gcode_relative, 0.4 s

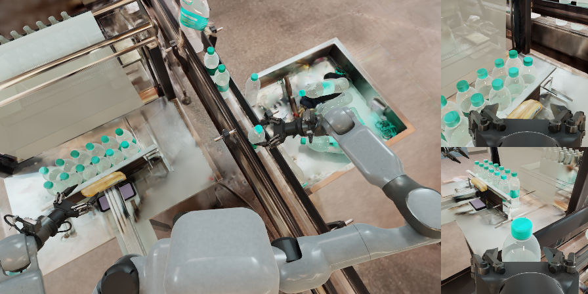R 452 -207 282, 15 81 -57, 99 -17 1, 80. L 291 443 271, 74 -32 -59, -41 -91 -1, 89. Camera 66 -44 1214, 35 -2 -94, -8 -100 -1

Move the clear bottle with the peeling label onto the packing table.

T1 G91 G1 X0.3 Y-0.6 Z12.2 A0.0 B-0.1 C-0.1 S49.6
